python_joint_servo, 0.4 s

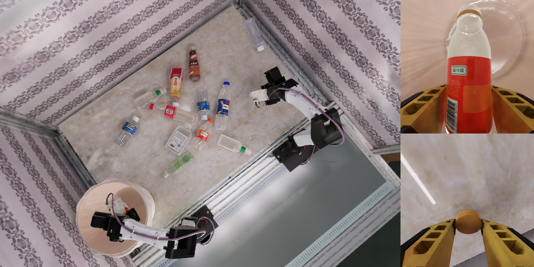R joints -10 84 47 -41 -3 -80, 272 -347 46, 21 0 -98, 92 -35 20, 39. L joints 42 87 67 -63 -5 50, 198 511 115, 2 15 -99, -11 -98 -15, 58. Camera 148 148 1368, 12 -9 -99, -61 -80 0
right.servo_j([-0.174, 1.466, 0.828, -0.719, -0.044, -1.392])
right.gripper.move(0.039)
left.servo_j([0.738, 1.527, 1.178, -1.106, -0.083, 0.877])
left.gripper.move(0.058)

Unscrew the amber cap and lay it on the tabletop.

right.servo_j([-0.175, 1.501, 0.777, -0.653, -0.006, -1.392])
right.gripper.move(0.000)
left.servo_j([0.725, 1.577, 1.142, -1.035, -0.106, 0.859])
left.gripper.move(0.017)
